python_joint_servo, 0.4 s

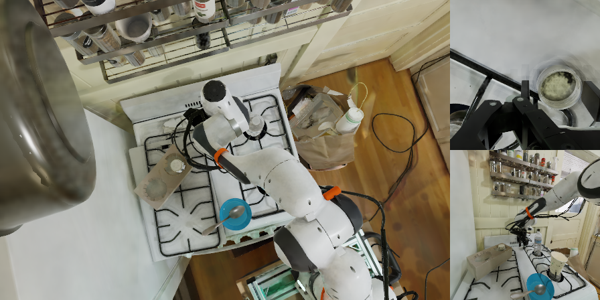R joints 2 46 7 -82 -6 126 82, 717 93 50, -2 1 -100, 96 29 -2, 54. Camera 474 177 1232, 10 -5 -99, -42 -91 0
arm.servo_j([0.035, 0.797, 0.121, -1.429, -0.101, 2.193, 1.440])
arm.gripper.move(0.054)

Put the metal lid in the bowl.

arm.servo_j([0.041, 0.809, 0.112, -1.442, -0.108, 2.238, 1.444])
arm.gripper.move(0.053)
